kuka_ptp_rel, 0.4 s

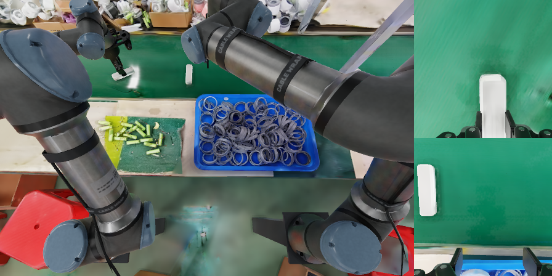R joints -52 -119 -80 -71 90 38, 614 -34 146, 1 0 -100, 0 -100 0, 70. L joints -75 -126 -87 -56 90 78, 690 400 20, 0 0 -100, -89 -46 0, 27. Camera 76 -1 755, 36 1 -93, 0 -100 -1

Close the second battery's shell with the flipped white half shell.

L: PTP_REL {A1 0.49, A2 3.18, A3 2.07, A4 -5.41, A5 -0.03, A6 0.49}
L: GRIP(69.7)
